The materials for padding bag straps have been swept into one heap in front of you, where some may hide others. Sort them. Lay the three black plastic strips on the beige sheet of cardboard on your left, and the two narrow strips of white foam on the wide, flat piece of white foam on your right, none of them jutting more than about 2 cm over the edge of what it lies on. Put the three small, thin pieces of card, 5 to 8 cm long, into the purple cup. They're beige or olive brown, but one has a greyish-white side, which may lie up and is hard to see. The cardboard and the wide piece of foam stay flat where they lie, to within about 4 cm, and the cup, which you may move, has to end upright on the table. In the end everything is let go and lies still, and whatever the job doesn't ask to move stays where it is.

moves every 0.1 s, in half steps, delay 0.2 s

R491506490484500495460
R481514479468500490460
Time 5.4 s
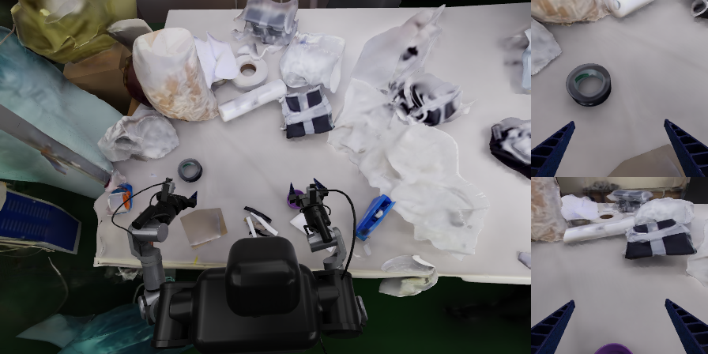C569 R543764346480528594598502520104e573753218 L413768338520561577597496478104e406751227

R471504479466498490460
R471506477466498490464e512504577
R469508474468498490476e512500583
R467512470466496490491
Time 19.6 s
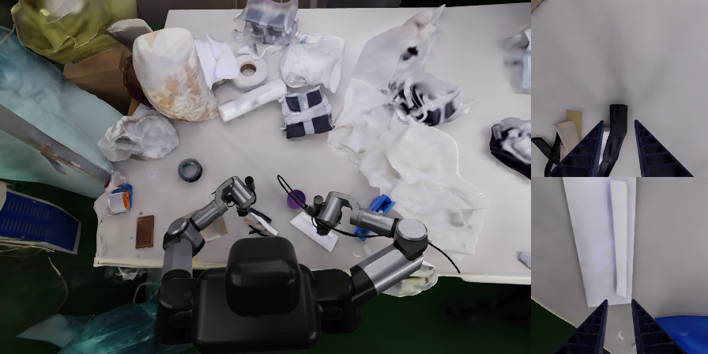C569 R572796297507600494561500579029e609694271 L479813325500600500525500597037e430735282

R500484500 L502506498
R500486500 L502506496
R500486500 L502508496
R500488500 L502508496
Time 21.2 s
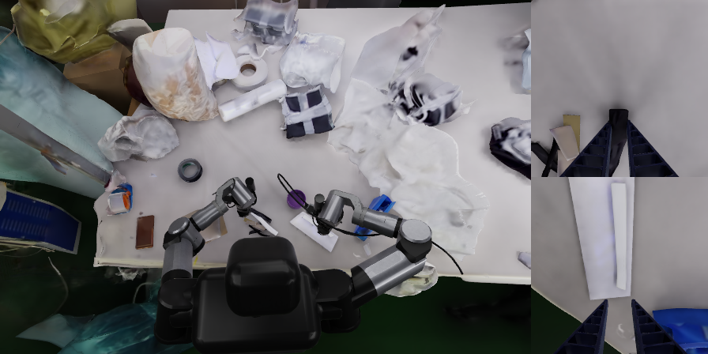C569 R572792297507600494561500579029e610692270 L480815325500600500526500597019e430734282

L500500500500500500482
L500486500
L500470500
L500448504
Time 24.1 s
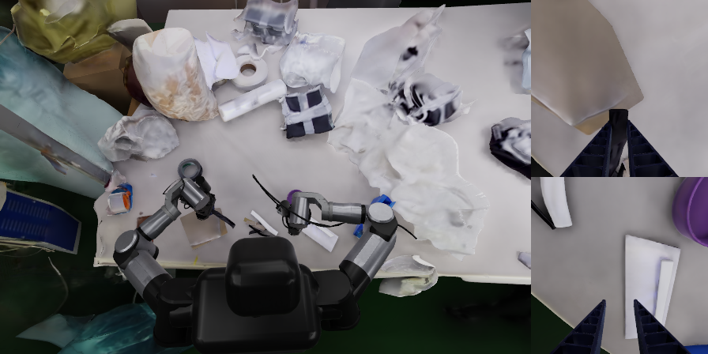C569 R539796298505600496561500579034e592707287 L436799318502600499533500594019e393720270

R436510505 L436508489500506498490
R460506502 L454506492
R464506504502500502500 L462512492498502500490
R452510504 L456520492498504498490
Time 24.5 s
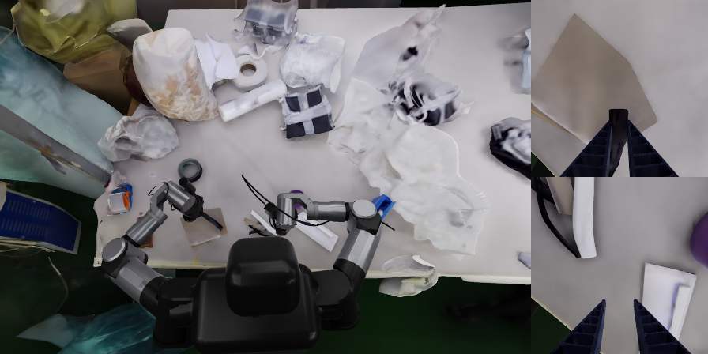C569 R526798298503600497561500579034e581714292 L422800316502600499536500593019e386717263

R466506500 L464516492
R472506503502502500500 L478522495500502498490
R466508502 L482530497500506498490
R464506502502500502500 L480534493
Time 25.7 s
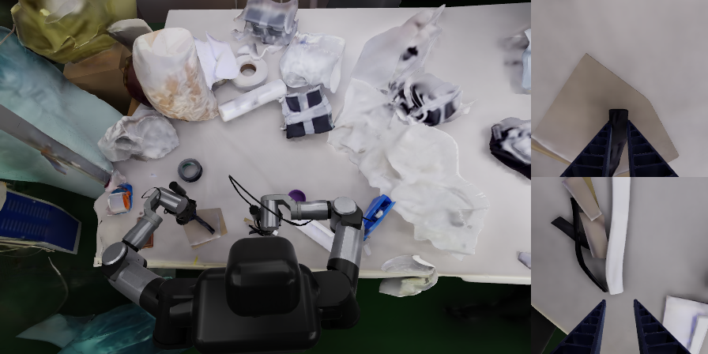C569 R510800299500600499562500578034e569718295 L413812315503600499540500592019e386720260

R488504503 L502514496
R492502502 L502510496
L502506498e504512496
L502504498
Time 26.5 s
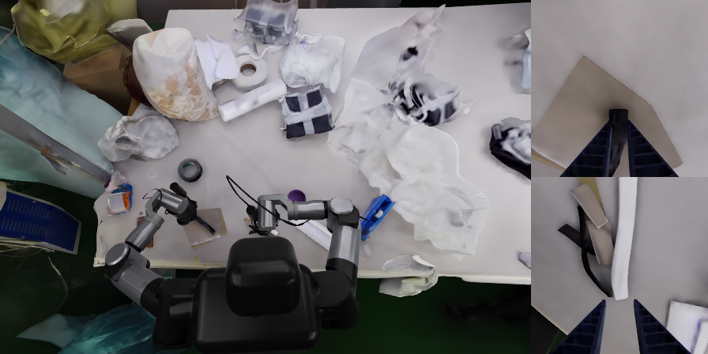C569 R507801299500600499562500578034e566719295 L413814315503600498540500592019e387722260

hold
R500528502 L502500498500502498514
R502556502502502500500 L502498498500502498512
R504558496 L500466502500500500509
R502548496 L498438502
R500540500 L500432506
R502526498 L502458504
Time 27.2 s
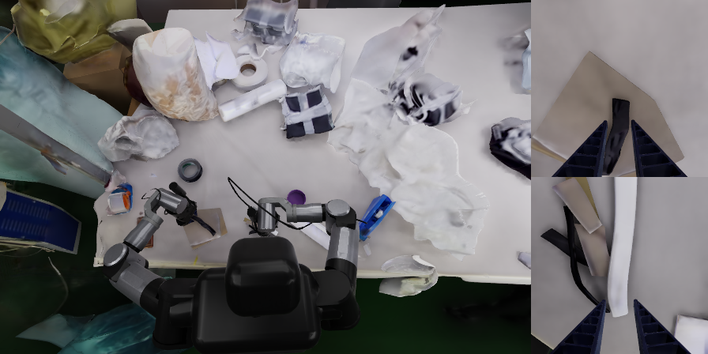C569 R507811300500600501563499578034e565723293 L413809314503600497540501592029e386720259

R502510498 L502466504
L500464502
L500464504
L500470502
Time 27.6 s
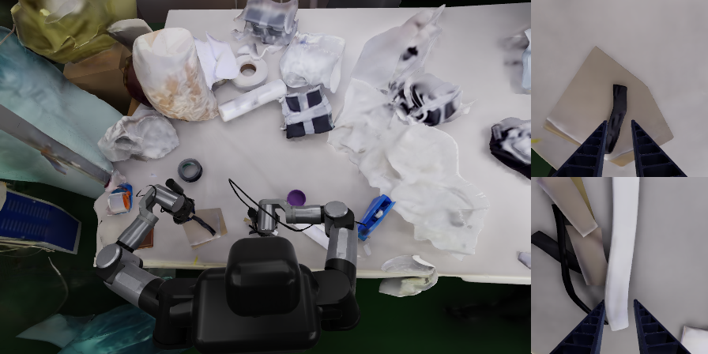C569 R507814300500600500563499578034e564725292 L413801314503600498541501591029e383716259

L500476502
L500480504
L502482502
L500484502
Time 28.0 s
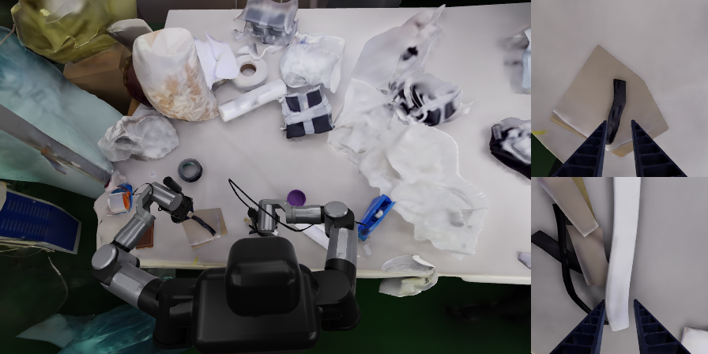C569 R507815299500600500563500578034e565725292 L413796314503600498541501591029e382713259

L500484502
L500484502
L500486504
L500492502
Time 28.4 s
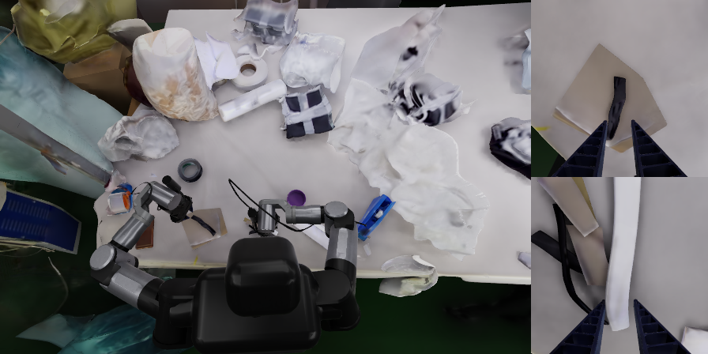C569 R507815299500600500563500578034e565725292 L413794314503600498541501591029e382712259

L500496502
hold
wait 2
R500500500500500500466
R500500500500500500466
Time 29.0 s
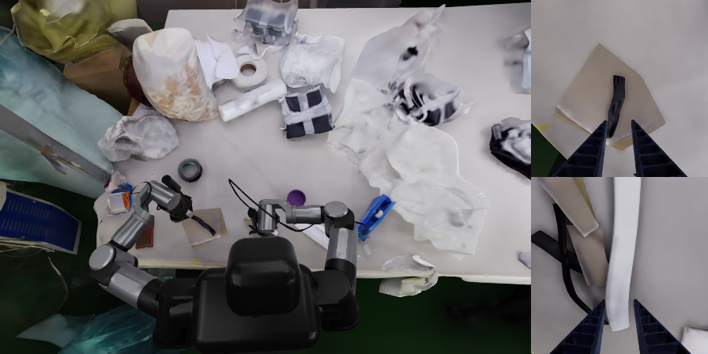C569 R507815299500600500563500578034e565725292 L413793315503600498541501591029e382711259

R500500500500500500477
R500500500500500500478
R500500500500500500478
R500500500500500500479
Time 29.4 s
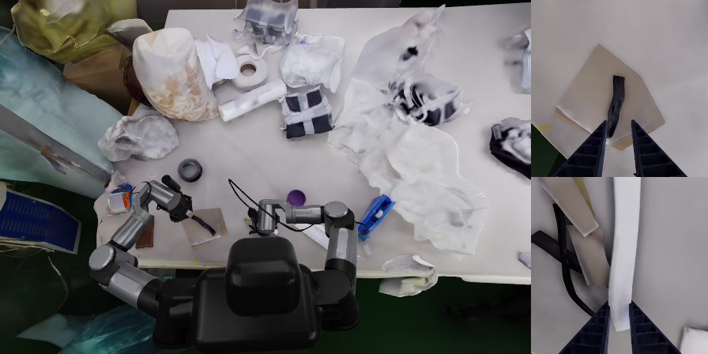C569 R507815299500600500563500578022e565724293 L413792315503600498541500591029e382711259

R500486500
R500472500
R496450500
R496436500
R496430502
R496430500
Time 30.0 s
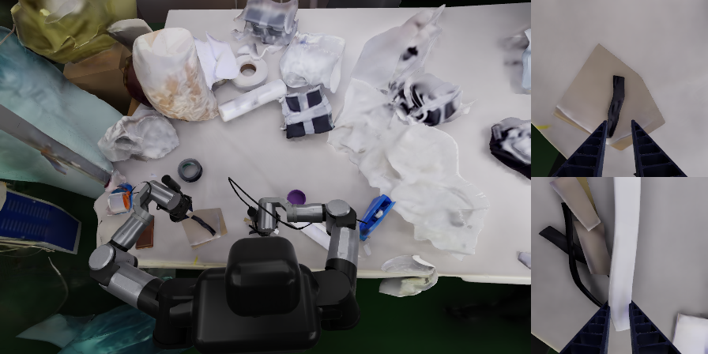C569 R508808299501600500563500577022e566722294 L413792315503600498541500591029e382711259

R496458500
R496488502
hold
hold
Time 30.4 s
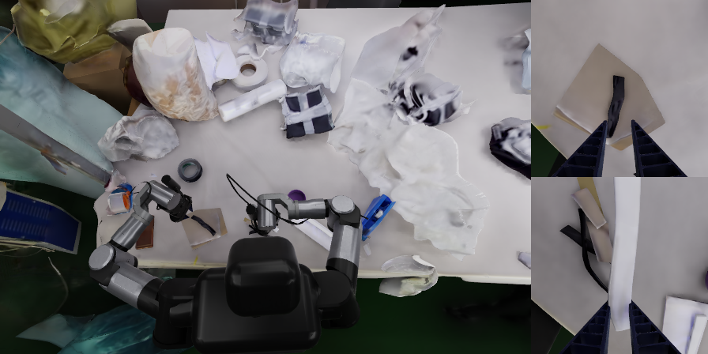C569 R507797299500600500563500578022e568717295 L413792315503600498541500591029e382712259

R528500493 L528502493500498500500
R559502487500498502490 L557506485500496500500
R547502486 L549506486
R543502484 L547506484500500500500
R557502485 L559508483500496502500
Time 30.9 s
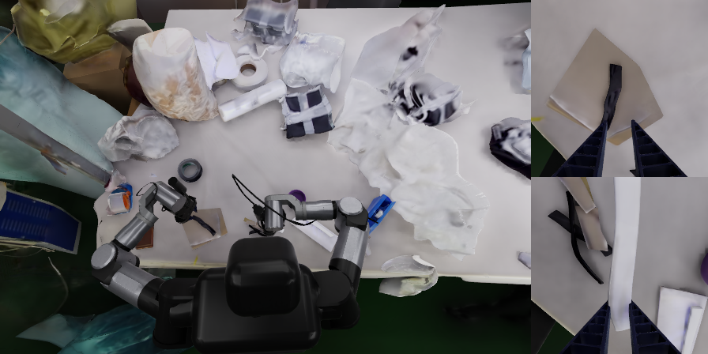C569 R516798298500600500563500578022e576715293 L420793313504600498539500592029e383713260

R569504483500498500490 L573510478
R567504481 L571508481500498500500
R567502481500496502490 L569508481
R569502483 L571508479500498500500
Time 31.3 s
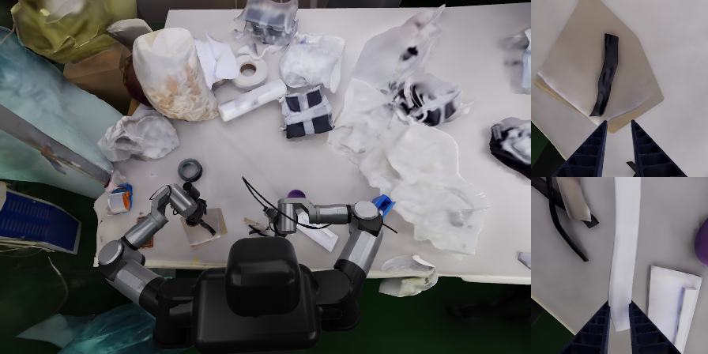C569 R529798295499600501562500578022e587713288 L433794310503600499536500593029e386717263

R543502488 L545506486
R541502488 L547506486
R555502485502496502490 L559508483500498500500
R569504483 L575508478498498500500
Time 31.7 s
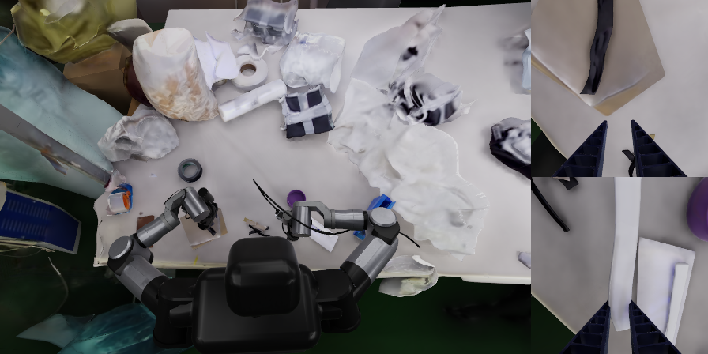C569 R539798293499600501561500579022e597709282 L443795307502600499535500594029e390721266

R541502486 L543504486
R533502490 L543504488500498500500e519502521
R541502488500496502490 L557508485e531506526
R553504487 L575508480500498500500
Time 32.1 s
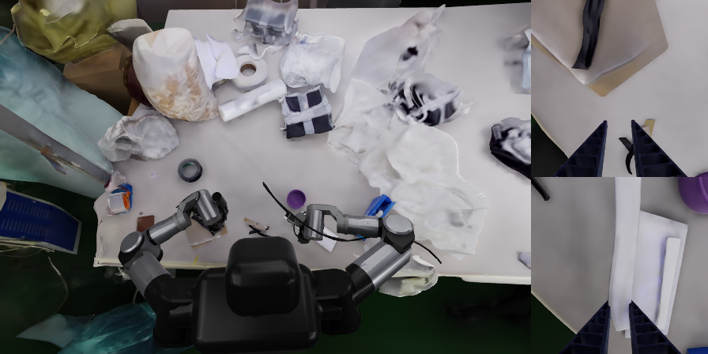C569 R550799291498600502560500580022e606703274 L455796304502600499531501595029e397726271

R532504492 L545506486
R526508491 L543504486
R534512492502496500490 L557506485500496500500e539504526
R541514488 L567508481500496500500e545502530
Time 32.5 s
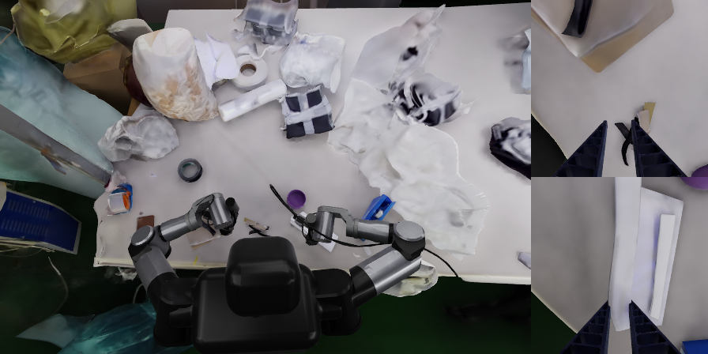C569 R558800289497600502559500581022e610699269 L465797301502600499530500595029e403727275

R535526488500498502490 L563508483500494502500
R533540490 L567510481500494502500
R526530493500498500490 L547508486
R512538495 L543506486500496500500e535494520
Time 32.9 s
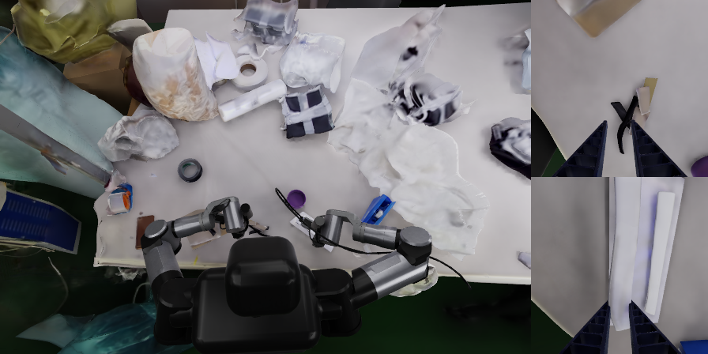C569 R565804288496600503557500582022e613697264 L479798298502600499526500597029e412729280

R504554498e494546496 L551506486500492502500e543492524
R502538494e496536496 L537504490
R500512498 L528506491500496502500
R498500504 L534506492500494502500
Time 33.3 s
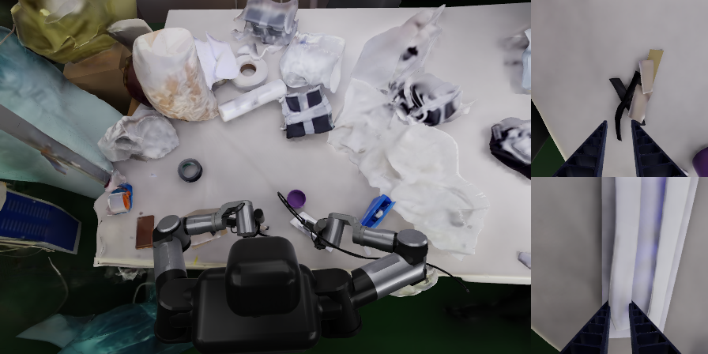C569 R568813286496600502556500583022e613701263 L489799295502600499523500597029e422729284

L539506488500496500500e533492516
L518504495e517482517
L514504497500498502500
L518504495500496502500
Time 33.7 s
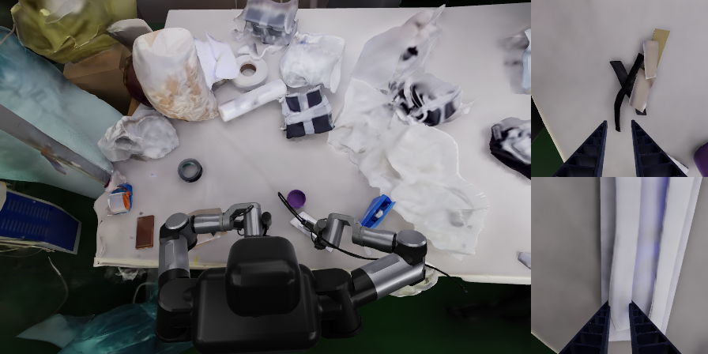C569 R568813287496600503556500583022e613702263 L495800294501600500519500598029e427729285

L520504493
L514504495500496500500
L512504497e511486511
L512504495e513484513
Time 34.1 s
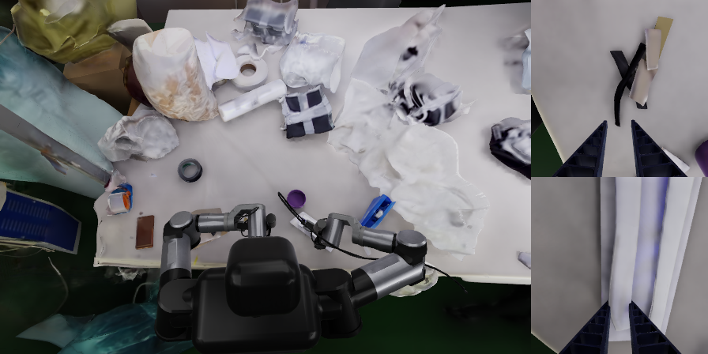C569 R567813287496600503556500583022e612703263 L499800293501600500517500599029e431728287

L510502498502498502500
L512502497
L508502496
hold
